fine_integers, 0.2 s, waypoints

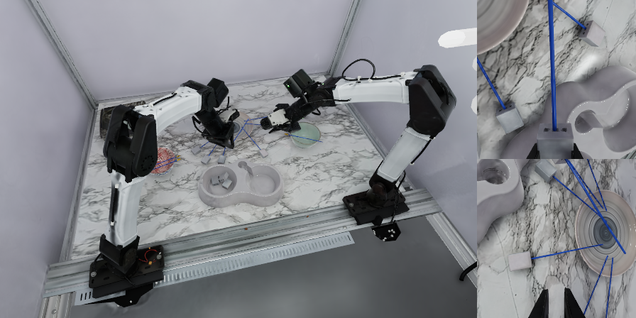R 303 -129 121, 24 57 -79, 90 17 40, 13. L 287 30 103, -13 -39 -91, -65 -66 38, 23. Camera -263 151 768, 58 -16 -80, -27 -96 0
30268,-12880,12128,-16795,-22778,-9521,1287,28674,2993,10333,25333,-9822,341,2269

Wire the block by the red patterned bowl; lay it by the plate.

30036,-15787,11610,-19344,-21316,-8772,1266,31423,6154,8983,25103,-11979,1017,996
